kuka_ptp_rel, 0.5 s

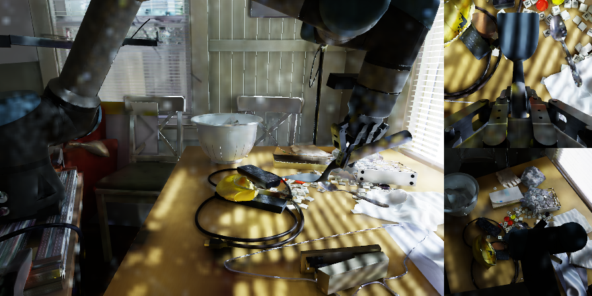R joints -219 -54 78 -103 -78 -128, 628 -277 149, -1 28 -96, 100 -4 -2, 17. Camera 165 -668 322, 40 88 -27, 91 -41 0

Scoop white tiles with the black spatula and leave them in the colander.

PTP_REL {A1 2.88, A2 -2.49, A3 2.33, A4 -7.81, A5 -11.13, A6 9.52}
GRIP(0.2)
